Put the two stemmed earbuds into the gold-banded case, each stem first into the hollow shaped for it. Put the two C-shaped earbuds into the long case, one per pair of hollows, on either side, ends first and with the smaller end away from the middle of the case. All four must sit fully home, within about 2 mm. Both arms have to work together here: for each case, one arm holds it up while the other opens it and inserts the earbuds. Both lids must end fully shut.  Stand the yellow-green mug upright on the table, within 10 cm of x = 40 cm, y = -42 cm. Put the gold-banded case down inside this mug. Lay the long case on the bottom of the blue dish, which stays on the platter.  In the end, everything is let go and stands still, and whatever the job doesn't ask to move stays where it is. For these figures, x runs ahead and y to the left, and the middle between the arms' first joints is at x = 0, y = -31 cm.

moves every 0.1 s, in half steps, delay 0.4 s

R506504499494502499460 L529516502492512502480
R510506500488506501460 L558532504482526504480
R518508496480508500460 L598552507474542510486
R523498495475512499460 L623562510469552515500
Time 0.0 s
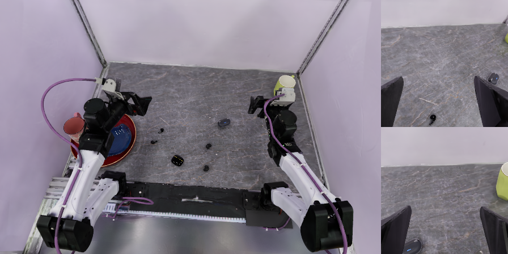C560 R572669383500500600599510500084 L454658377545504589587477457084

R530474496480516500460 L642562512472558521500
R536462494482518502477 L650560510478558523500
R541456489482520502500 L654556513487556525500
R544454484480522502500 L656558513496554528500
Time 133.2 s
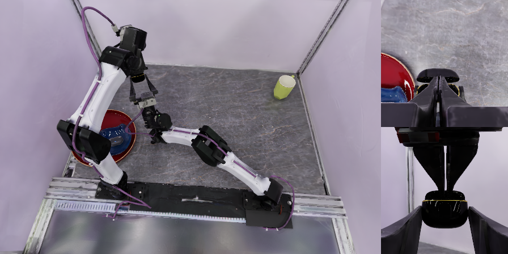C560 R448659400476431568594500533054 L446655407477563574595498532000

hold
hold
hold
hold
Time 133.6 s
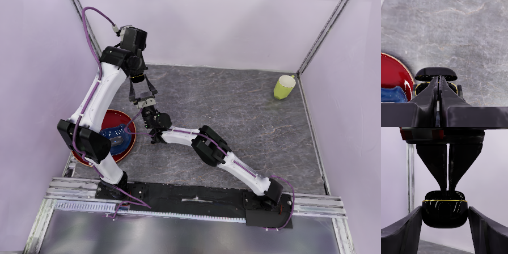C560 R447659401475432569594499533054 L446655407477563574595498532000

R502496500
hold
hold
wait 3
L498490502500500500536
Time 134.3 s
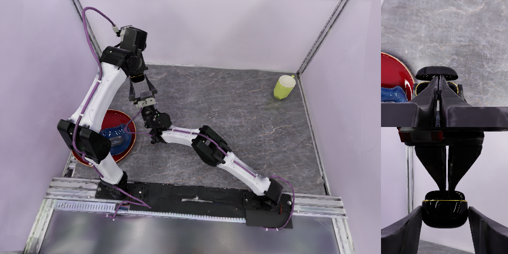C560 R447659401476432569595499533054 L446655407477564574595499532000

L497480505500500500536
L502468502502500500529
L506454499
L509448484
L508446472
R503522516503482505490 L512450469510498500500
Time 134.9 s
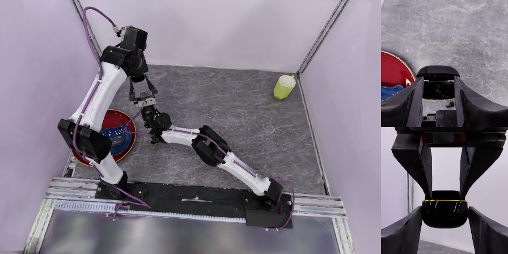C560 R447659401476432570595499532054 L446655407476564573595500532034

R509542533507464513490 L512456473519496502500
R518566564505448513490 L511462459523502509500
R538594600500440508490 L512458444526508515500
R568610632494448499490 L511462436517526523500
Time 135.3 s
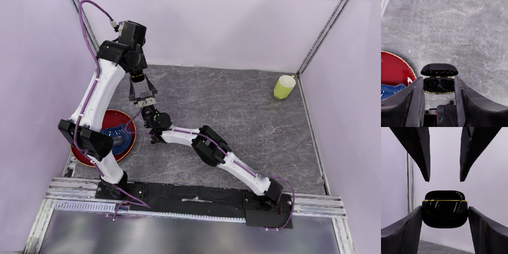C560 R447659401476432570595500533054 L446649405476563573595500532035

R583624646488456492490 L507470439505540532500
R592618639483468487490 L511510448483554536500
R590612632480476484490 L521546454466564540500
R597598624478488482490 L538590461446570534500
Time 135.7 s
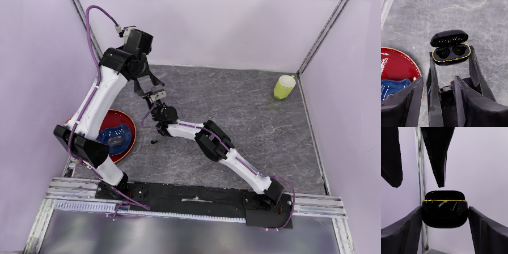C560 R452658410470427562587505549054 L449649397474560576596506528035

R607580622478498482490 L553618460433574529500
R618554615482514485490 L560642464425574523500
R628524607487528487490 L566662467418574518500
R630486588494542489490 L570672472417576514500
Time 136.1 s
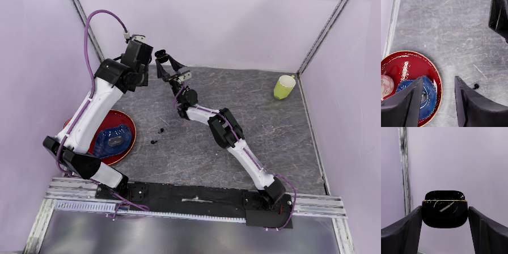C560 R470661431465427559583506556054 L449650390479560578597521510035

R628452572500552490490 L571668476420578509500
R626422550506562490490 L569668481427584504500
R626398534510570490490 L570668483433590501500
R614394514510572492490 L564660486444582496500
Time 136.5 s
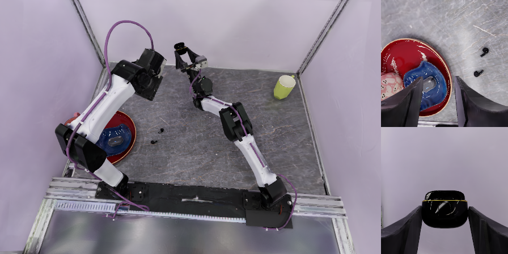C560 R492666450466434567587505548054 L456673385491584554589532466035

R602402500507574492490 L562650494456574493500
R581424486503568497490 L547614492471552490500
R564444476500564502490 L534582488481534490500
R522470469497546503490 L524548487489518488500
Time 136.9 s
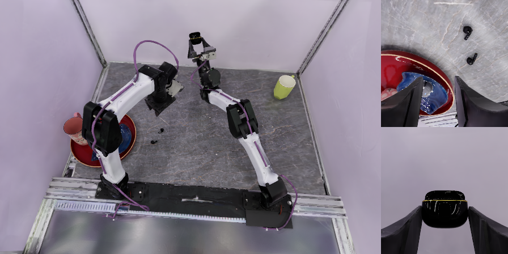C560 R508657458481434573597499524054 L463700383495598520567518428035

R483486461495532505490 L518530490492510490500
R472494465497516505490 L518520490494508491500
R480494476499510504490 L518514490494506491500
R502496489500508502490 L516510490494504491500
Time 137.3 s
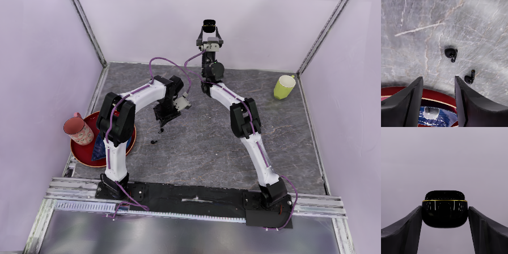C560 R521643457504431572600498492054 L466718381496600504548505413035

R516496497502506502490 L516506490494504491500
R520496500502506502490 L516506490494504491500
R518496498 L516506490492504493500
R516496499 L514504491492504493500
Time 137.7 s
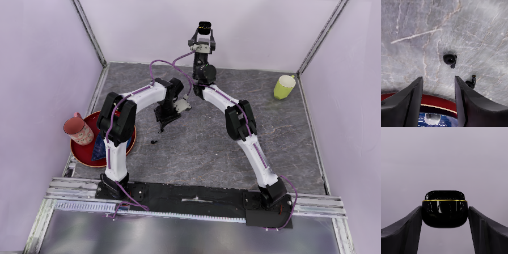C560 R515642452510433574599498485054 L466721381497600504547505412035

R514496499 L511502494495502495500
R508498500 L507500496
L504496499
R498504500 L502496500
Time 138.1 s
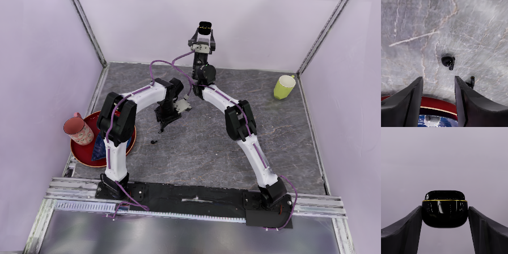C560 R515642452512433574599499484054 L467721381499600503546503411035

R494506501 L500496502
R494508501 L500496502
R495508503 L501496504
R495508503 L501496504
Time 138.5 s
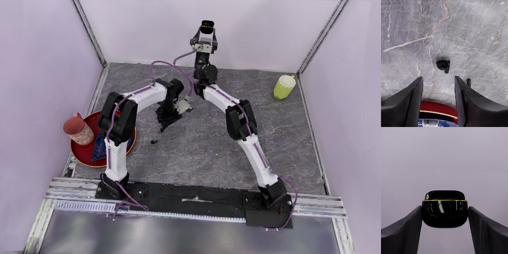C560 R517641452513432572598500482054 L468722380501600501545500411035

R495508503 L501496504
R494508501 L501496504
R495508503 L501496504
R495508503 L500496502
R496506501
R496506501
R496506501
R496502501
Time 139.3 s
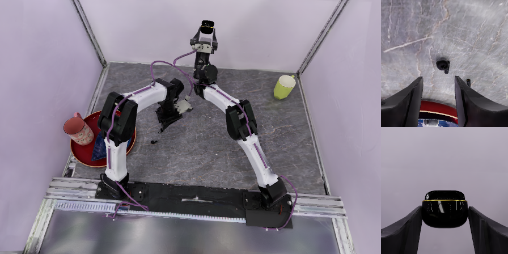C560 R517641452513432572598500482054 L468722380501600501545500411035

hold
hold
L496504493
L497510484
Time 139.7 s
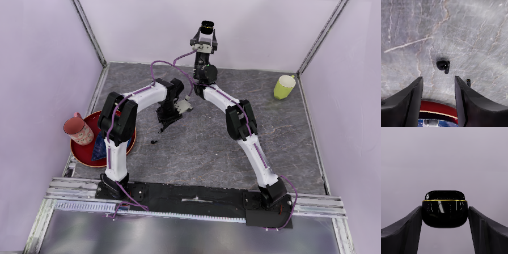C560 R517641452513433573598500482054 L469722380501600501545500411035

L497520486
L495530485
L495522495
L496524499
L498524498
L495528497
L495526495
L495528495
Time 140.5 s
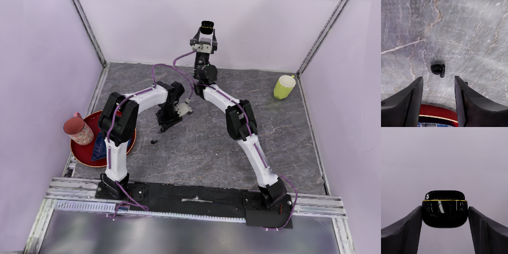C560 R517641452513433573598499482054 L468725378501600500544499410035

L495530495
L492528493
L492528493
L492530493
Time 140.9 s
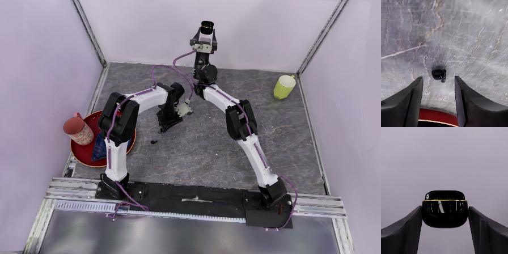C560 R517642452513433573598499482054 L469726379502600501544500410035

L492528492
L492528492
L492524490
L492524490
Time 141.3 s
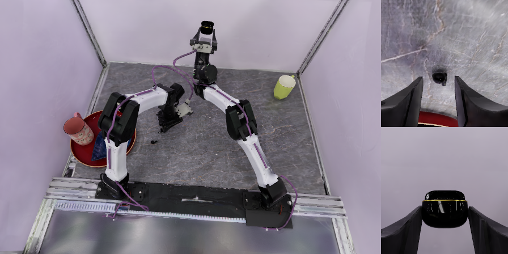C560 R517642452513433573598499482054 L469727379502600502544501410035

L492522490
L490522490
L492520492
L495512495
L498504500
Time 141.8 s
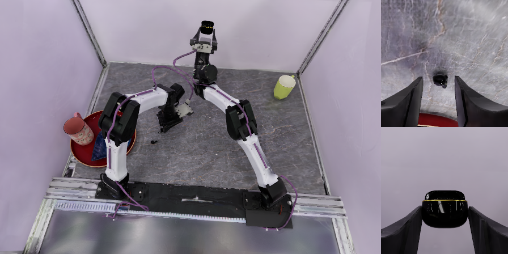C560 R517641452513433573598499482054 L469728379502600502544501410035

L498504500
hold
L498502500500500502464
L498504500500500502464
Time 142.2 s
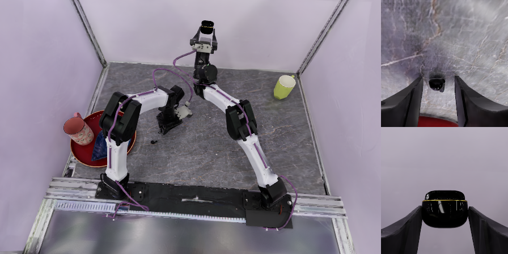C560 R517641452513433573598500482054 L468730378501600501545500411035

L498504502500500500478
L498504502502500500483
L498502502502500500483
L498502502500500500483
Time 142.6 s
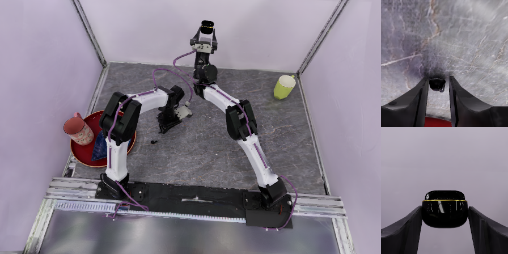C560 R517641452513433573598500482054 L468730378501600500545499411020

R492502508504484499490 L495488497498500502490
R485502514510468500490 L490474490495500503490
R464506512513444501490 L478446476490490512490
R456514514513430501490 L467420462488478519490
R447534510507424503490 L450374470498450519490
R440544499503424503490 L436336481512428518490
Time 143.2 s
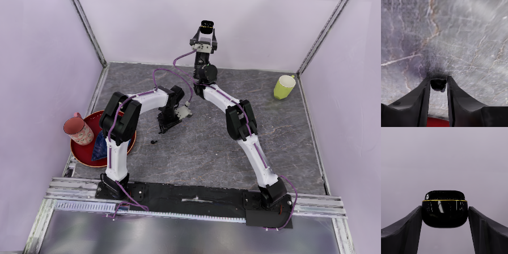C560 R516641452511432572599500485054 L468730377501600500545499411018

R420560483498426502490 L422306489530410514490
R407570467497428503490 L409292495542402513490
R402574454497436505490 L398296494552402513490
R400580444495442507490 L394306493556406512490
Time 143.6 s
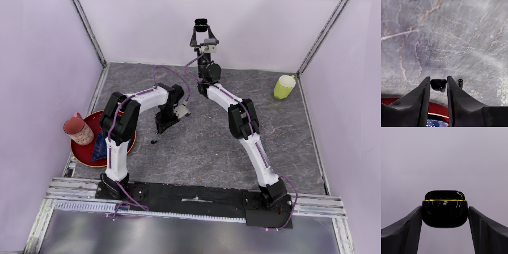C560 R511640453491427568599501514054 L465724374494600496555500416018

R394592435495454505490 L395310498566418512490
R382604428493464504490 L397308508576426510490
R376602419494480501490 L406300519588436507490
R379594414498496500490 L414294527595442506490
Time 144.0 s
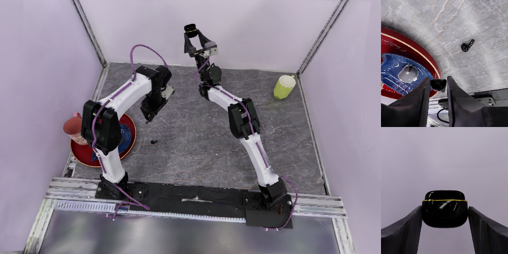C560 R501645450473427563591501540054 L456700377490599511582515445018

R383580405500514498490 L432298535598448499490
R393572403499528496490 L450304544599454493490
R402562401494542493490 L479328554593460484490
R410558399492548492490 L501344561589466478490
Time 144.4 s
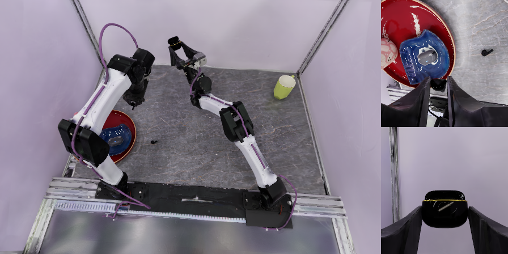C560 R482653438461427556580503559054 L442671380477588542595530489018

R426548406487552488490 L525374566578474473490
R438540413483550489490 L544392570571480470490
R463514432486542493490 L555418572561486468490
R478496447487534499490 L562436576555492470490
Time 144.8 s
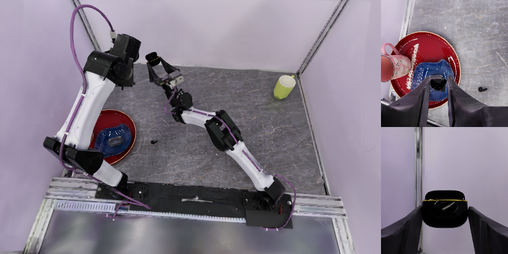C560 R462657422461426555582500558054 L436650385469568566595527517018

R495508479489526496490 L557468573541496474490
R508520507489520496490 L550492569535498480490
R513530520490516494490 L522526553520498489490
R511530520492512493490 L498546539511496495490
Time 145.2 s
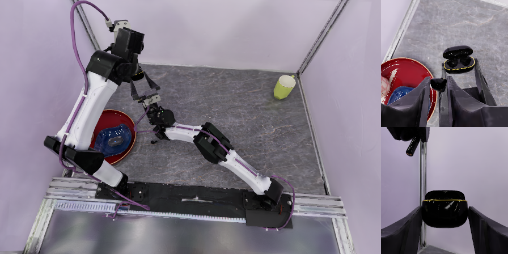C560 R447658402468429563590499544054 L442639395469551580595510531018

R508528519493510495490 L487540523507494496490
R506528517493508495490 L481520514507496496490
R505526515495506495490 L484488510511496495490
R506516509 L487474505511498495490
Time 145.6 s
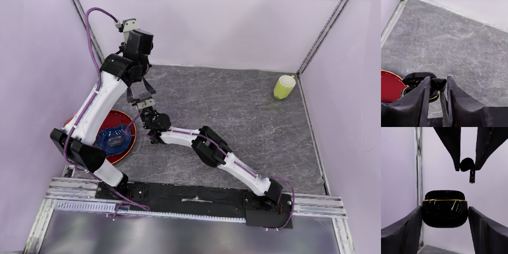C560 R445655397474430566593501538054 L451645405472544585595500531018

R507508505 L488464501513498495490
R507506505 L488464501511498495490
R505506503 L487466499511498495490
R502506502 L487466497509498496490
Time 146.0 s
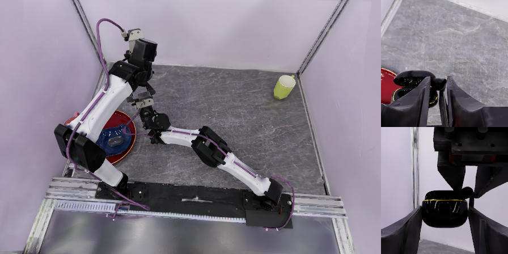C560 R445658399474433569594499535054 L450654407470546584595502532018

R502506500 L489468496509500496490
R500504498 L491472496507500496490
L495478497506500499490
R498506500 L500488500
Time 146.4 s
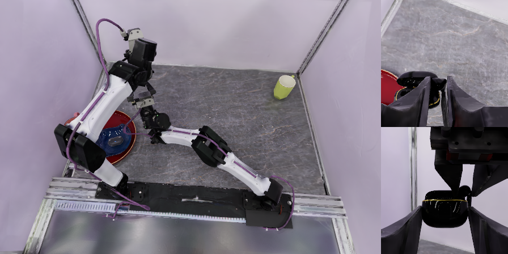C560 R446658399474432569594499534054 L450653408470545584594501533018

R496506501 L505498503
R496506501 L505500505
R496506501 L505500505
R496506501 L505500503
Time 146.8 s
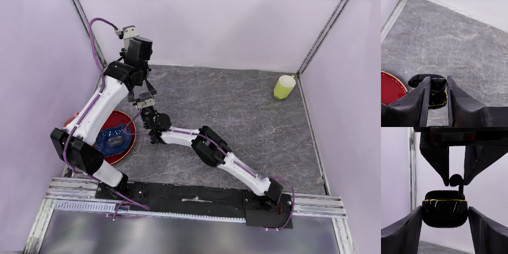C560 R446658399475432569594500534054 L448650407470543585594498534018

R496506501 L505500503
R496506501 L505502503
R496506501 L503504503
R498504500 L501506504
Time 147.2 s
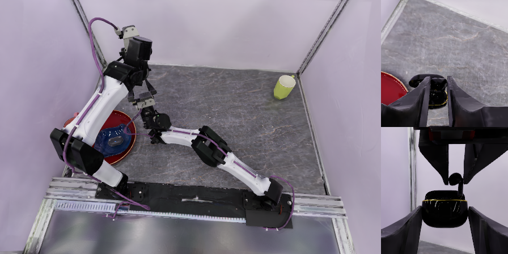C560 R446658399475432569594500534054 L448649407470542586594498534018

L500506502
hold
hold
hold
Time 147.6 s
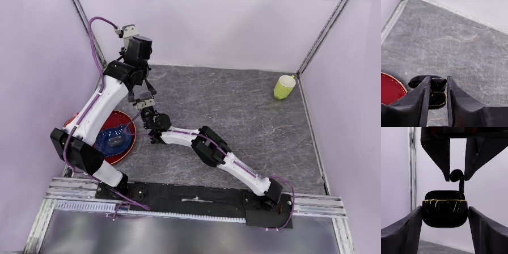C560 R446658399475432569594499534054 L448649407470542586594498534018

hold
L497504495502498498490
R500496500 L494506491503498497490
R500496500 L491510488503496495490
R500496500 L491512486
R500494500 L491504486
R500494500 L493500487503498495490
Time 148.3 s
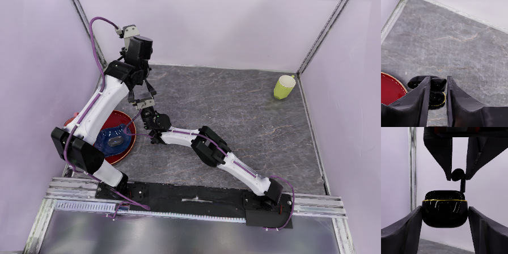C560 R446659399474432569594499534054 L448649408470542586594498534018

R500494498 L494500489503498495490
R502494498 L494502489
R502494498 L495502489
R502494498 L498502490
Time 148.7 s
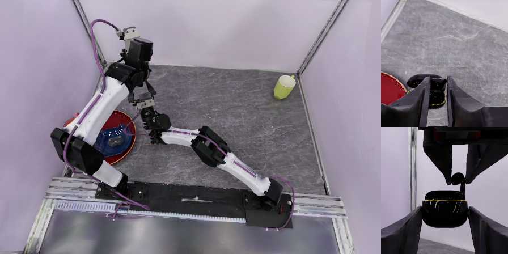C560 R446660399474433569594499534054 L448651407470542586594498534018

R502494498 L499500494
R502494498
R502494500
R502494500
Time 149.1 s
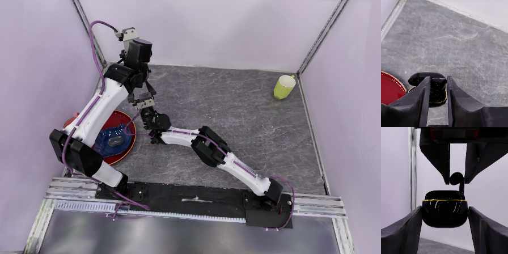C560 R446660400474433569594498534054 L448651406470542586594497534018

R502494500
R502494498
R502494498
R502494500
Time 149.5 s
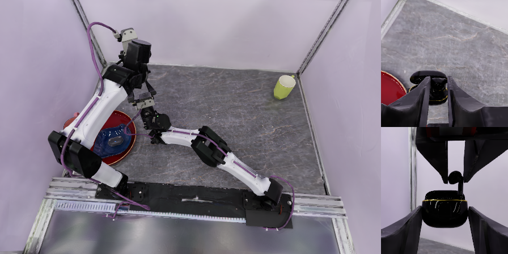C560 R446660400474433569594498534054 L447651406471542586594495534018

R502494500
R502494500
R502494498
R502494498
R502496500
R502494500
R502496500
R500496498
R502496500
R502496500
R500496500
R500496498
R502496500 L496500501500496500490
R500496498 L492500502500492500490
R502496500 L494504501500492500490
R502496500 L494506499500494500490
R500496500 L496510499
R500496500 L495514497498498502490
R500496500 L497514497
R500496500 L497508497502500500490
R500496500 L497502497
R502496498 L497500495504502499490
